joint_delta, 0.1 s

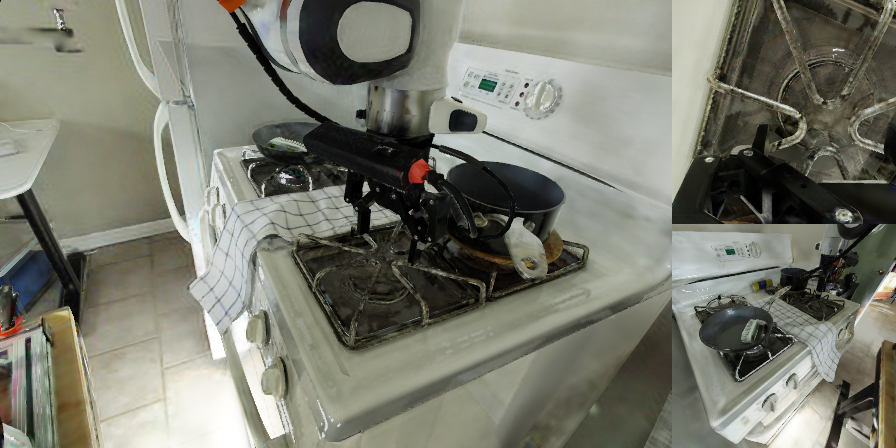R joints 18 3 -28 -127 -1 131 -19, 529 -98 59, -1 -3 -100, -15 99 -2, 87. Camera 224 -375 348, 52 67 -53, 81 -59 4

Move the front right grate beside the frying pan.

R497516501494526519482501
